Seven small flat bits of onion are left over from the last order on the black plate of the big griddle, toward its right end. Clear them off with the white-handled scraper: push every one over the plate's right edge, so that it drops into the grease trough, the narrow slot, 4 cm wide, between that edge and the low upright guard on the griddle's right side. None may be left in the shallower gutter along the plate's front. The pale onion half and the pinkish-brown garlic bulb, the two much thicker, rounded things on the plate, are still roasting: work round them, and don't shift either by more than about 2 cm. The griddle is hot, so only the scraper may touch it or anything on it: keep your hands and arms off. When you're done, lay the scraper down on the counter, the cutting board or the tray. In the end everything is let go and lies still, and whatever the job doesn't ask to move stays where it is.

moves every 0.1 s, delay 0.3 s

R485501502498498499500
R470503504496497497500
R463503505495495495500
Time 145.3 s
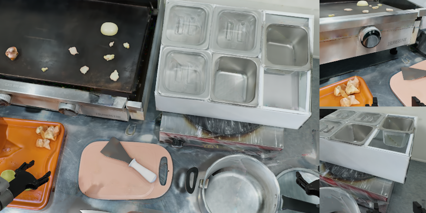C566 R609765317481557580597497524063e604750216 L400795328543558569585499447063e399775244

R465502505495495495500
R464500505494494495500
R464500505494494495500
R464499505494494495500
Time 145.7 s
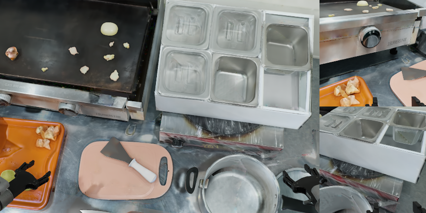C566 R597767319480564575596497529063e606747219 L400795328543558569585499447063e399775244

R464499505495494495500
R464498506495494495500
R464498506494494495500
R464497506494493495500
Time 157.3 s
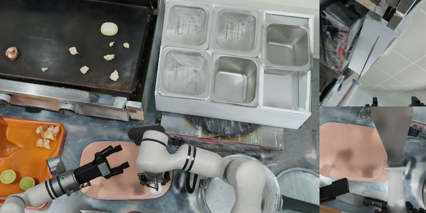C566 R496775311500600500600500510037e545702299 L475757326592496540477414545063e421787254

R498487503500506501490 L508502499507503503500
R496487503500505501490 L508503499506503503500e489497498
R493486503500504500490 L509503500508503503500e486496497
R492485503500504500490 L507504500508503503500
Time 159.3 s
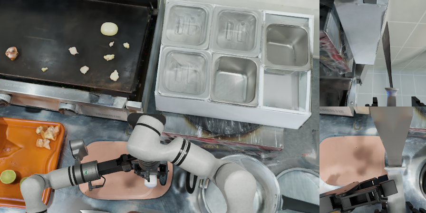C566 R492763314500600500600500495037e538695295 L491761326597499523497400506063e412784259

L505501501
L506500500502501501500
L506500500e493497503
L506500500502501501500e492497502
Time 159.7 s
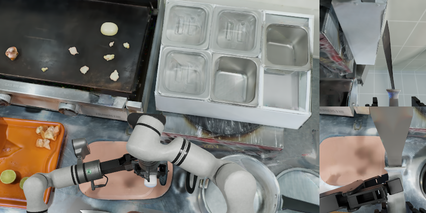C566 R492763314500600500600500495037e538694295 L492761327597500523499400504063e410783260

Re502495498 L504501501
Re502495497 L504500501502501500500
L503500500
hold
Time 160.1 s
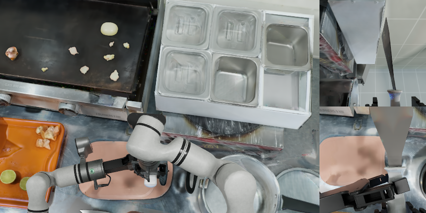C566 R492763314500600500600500495037e538694295 L495761327598500522500400501063e409783261

hold
hold
hold
hold
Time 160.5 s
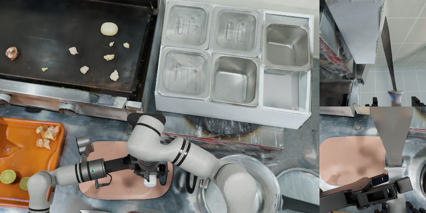C566 R492763314500600500600500495037e538693294 L495761327598500521500400500063e409783261

hold
hold
L500500500500500500460
L500500500500500500460
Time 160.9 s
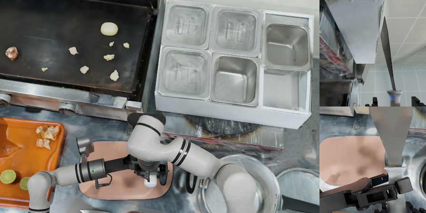C566 R492763314500600500600500495037e538693294 L495761327598500521500400500063e409783261

L500500500500500500460
L500500500500500500467
L500500500500500500475
L500500500500500500475
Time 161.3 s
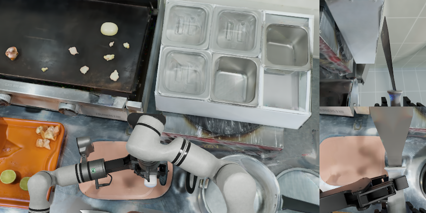C566 R492763314500600500600500495037e538693294 L495761327598500521500400500029e409783261

L500500500500500500475
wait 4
R500500500500500500518
R500500500500500500518
R500500500500500500516
hold
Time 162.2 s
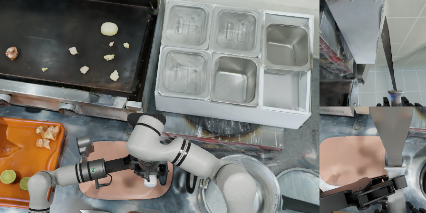C566 R492763314500600500600500495037e538693294 L495762327598500521500400500026e409783261

hold
hold
hold
R501481500
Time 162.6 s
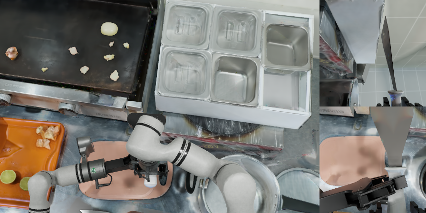C566 R492763314500600500600500495053e537692293 L495762327598500521500400500026e409783261

R502462499
R513459497504500500500
R525465496507500500500
R536470496509499499500
R539473497509500499500
R540474496509499500500
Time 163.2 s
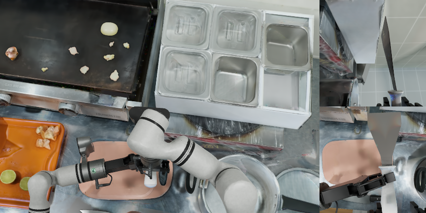C566 R495750314500600503600500495053e538687290 L495762327598500521500400500026e409783261

R540474497509499500500e541480479
R541474497509500499500e538481475
R539473496509500499500
R524484497506500499500
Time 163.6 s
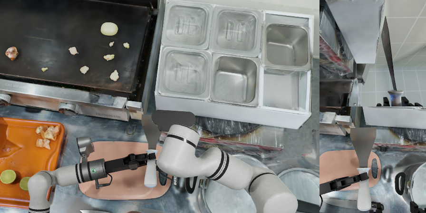C566 R510739312500599515600500495053e553680285 L495762327598500521500400500026e409783261

R509496498
R502502499
R502502499
R502502499
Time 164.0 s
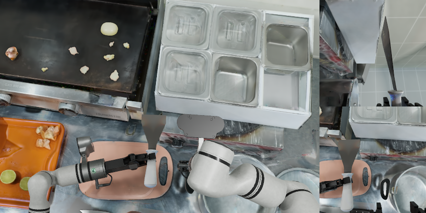C566 R522730311501597525600501494053e564675277 L495762327598500521500400500026e409783261

R501502499
hold
hold
hold
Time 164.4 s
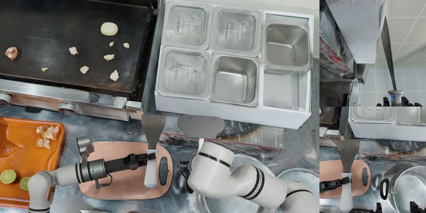C566 R522731311501597525600500495053e564675277 L495762327598500521500400500026e409783261

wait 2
L481487502495496496490
L461474505490492493490
L453469510489490492490
L455470514490491493490
L457470519491491493490
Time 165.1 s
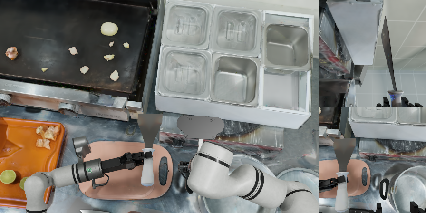C566 R522731311501597525600500495053e564675277 L490758328597497525496400505026e407782260

L457470523491491493490e483489503
L459469526490491493490e483488508
L462468527491491494490
L464468529491492494490
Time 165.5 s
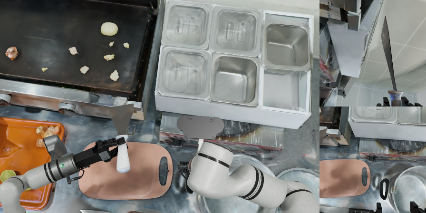C566 R522731311501597525600500495053e564675277 L470744336591492540482404520026e398776257

L464469531491492493490
L465468532491491493490
L465468532491491493490
L466468533491491493490e484478516
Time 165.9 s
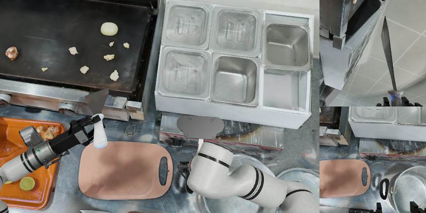C566 R522731311501597525600500495053e564675277 L455731348585490552470410531026e390769261

L466468534491491493490e485477517
L477478524494493495490
L487488515497496498490
L492494510497497498490
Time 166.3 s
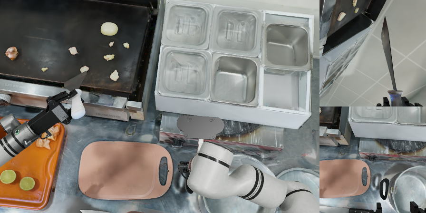C566 R522731311501597525600500495053e564675277 L441718362576490564456419540026e383761266

L491494511497497498490
L491495510497497498490
L491495511496497498490
L491494511496497498490
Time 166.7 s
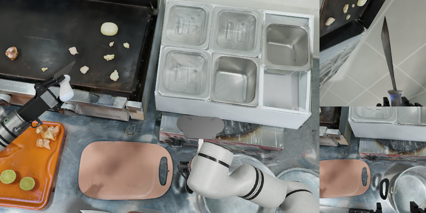C566 R522731311501597525600500495053e564675277 L437714367573490568451423540026e381756269

L492495509497498498490
L492497510497497498490
L491499511497497497490
L490499512497497497490
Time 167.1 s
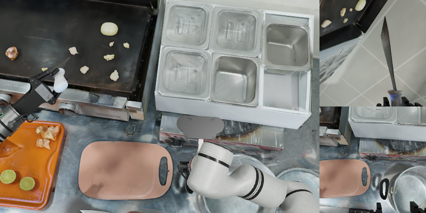C566 R522731311501597525600500495053e564675277 L433711371570491571447426542026e379752270

L489500512496497497490
L490499512496496498490
L490499512496496498490
L491500511497497498490e500497505
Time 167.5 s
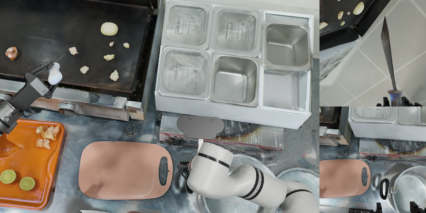C566 R522731311501597525600500495053e564675277 L429710375566491574443430543026e378750271

L490502511497497497490e501499505
L490503511496497497490
L490504512496496497490
L490504512496496497490
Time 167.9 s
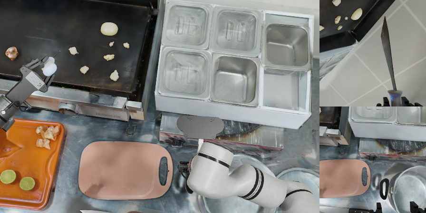C566 R522731311501597525600500495053e564675277 L425710379563493578438435544026e377748272

L490504511496496497490
L489504512496496497490
L492503509497497498490
L492504509497497498490
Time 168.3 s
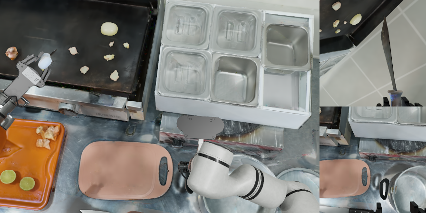C566 R522731311501597525600500495053e564675277 L421711384558495581432441544026e377746273

L491504510496497497490
L489505512496496497490
L490504512496496497490e501498505
L490505512496496497490
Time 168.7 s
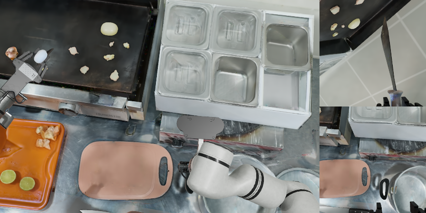C566 R522731311501597525600500495053e564675277 L418712388554497584428446544026e377745273

L490504511496497497490
L494503507498498498490
L494503507498497498490
L492505509496497497490
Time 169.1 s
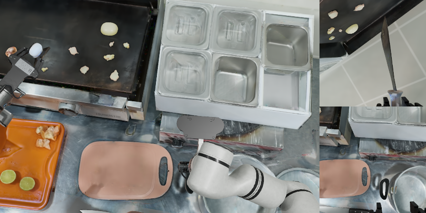C566 R522731311501597525600500495053e564675277 L414713392550499587424451543026e377743275

L490505511495496497490
L490504511496496497490
L490505511496496497490
L490505510496496497490
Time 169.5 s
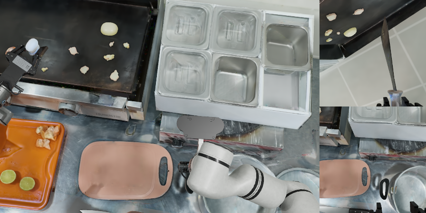C566 R522731311501597525600500495053e564675277 L410715396546501589420458542026e376741276

L491504510496496497490
L490504511496496497490
L490505511496496497490
L490505511496496497490
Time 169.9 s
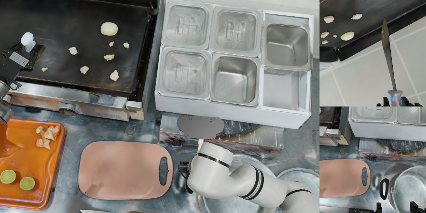C566 R522731311501597525600500495053e564675277 L407717400541504591416464540026e376738277

L490505511496496497490
L492503508497497497490
L492503508497496497490
L490505510496496497490
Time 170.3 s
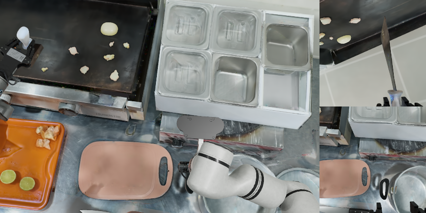C566 R522731311501597525600500495053e564675277 L403718403537507593412470538026e376736278

L489505511495496497490
L490505510495495496490
L491505510496495497490
L494504507498497499490
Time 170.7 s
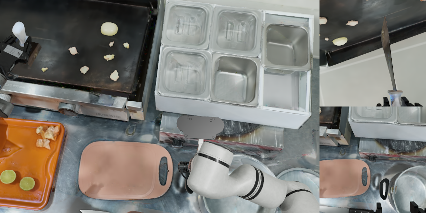C566 R522731311501597525600500495053e564675277 L400720407533511594409477534026e376733280

L493504507497497498490
L491505508496496497490
L490505509496496497490
L492504508496497497490
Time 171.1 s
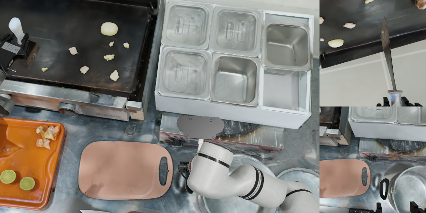C566 R522731311501597525600500495053e564675277 L397722411528515595406484530026e376729282

L493505507496497497490
L494504506497497498490
L496503504
L496503504499498499490
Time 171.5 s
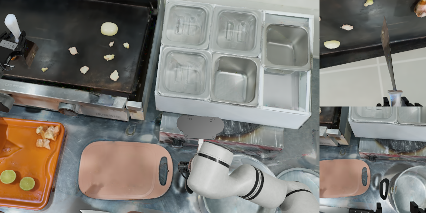C566 R522731311501597525600500495053e564675277 L393724414524519595404489526026e377727284

L495505504498498498490
L495506504498498499490
L496505503498498499490
L496505503498498499490
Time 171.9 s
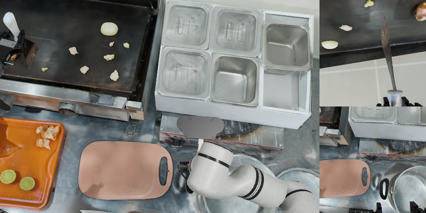C566 R522731311501597525600500495053e564675277 L392725415522521595403493524026e377726286

L496503503
L497503503499498499490
L497504503
L497504503498499500490e502503505
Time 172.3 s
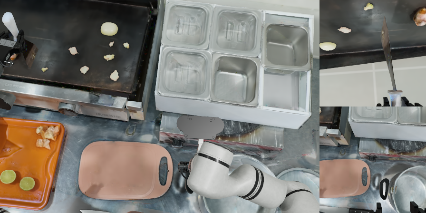C566 R522731311501597525600500495053e564675277 L390727416520523595403495522026e378725287

L496504503498499499490
L498504503499499498490
L497504502499498499490
L497504503498498499490
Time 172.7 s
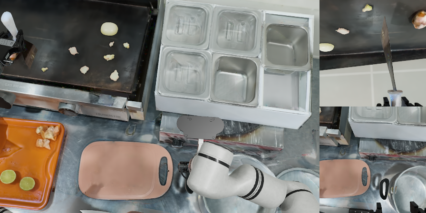C566 R522731311501597525600500495053e564675277 L389728418519525595402497520026e379725288

L497504503
L497503502499499499490
L499504501
L500502501
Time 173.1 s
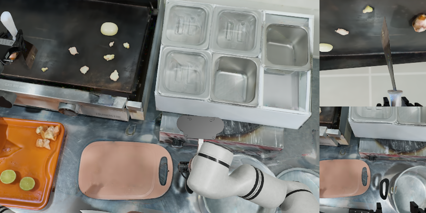C566 R522731311501597525600500495053e564675277 L388729419517526595402499518026e379725289

hold
hold
L500502500
L500502500
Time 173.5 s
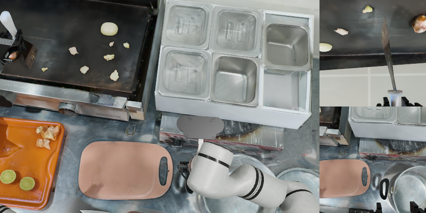C566 R522731311501597525600500495053e564675277 L388730419517526595402500517026e379725289

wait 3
L501502500
L501504500
L501505499
L501505499
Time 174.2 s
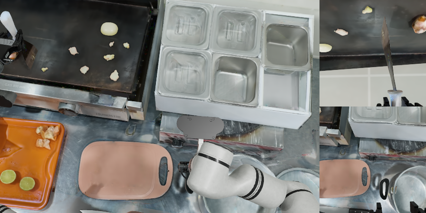C566 R522731311501597525600500495053e564675277 L388730419517527595402500517026e379725290

L500504499
L500504500
L500504500
L502504499
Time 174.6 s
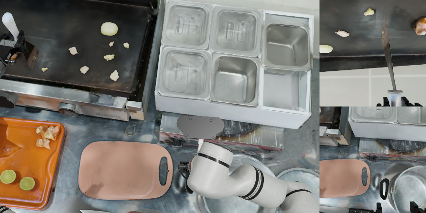C566 R522731311501597525600500495053e564675277 L389732419517526595402500518026e379726289

L501505499
L500504499
L500504500
L501504500
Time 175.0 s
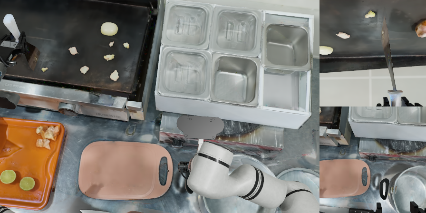C566 R522731311501597525600500495053e564675277 L389733419517526595402500518026e379727289

L501505499
L501505499
L500504499
L500503500
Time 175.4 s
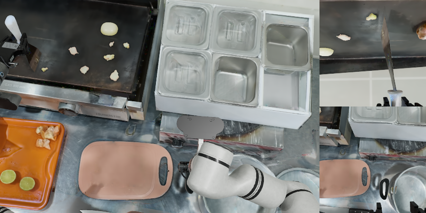C566 R522731311501597525600500495053e564675277 L390735419517526595402500518026e379728288

L499503500
L499504500
L499505500
L499505500
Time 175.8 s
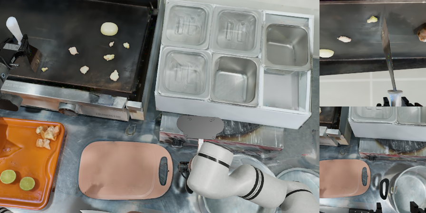C566 R522731311501597525600500495053e564675277 L390736418517527595402500517026e379729288

L499505500
L499504499
L499505499
L499505500
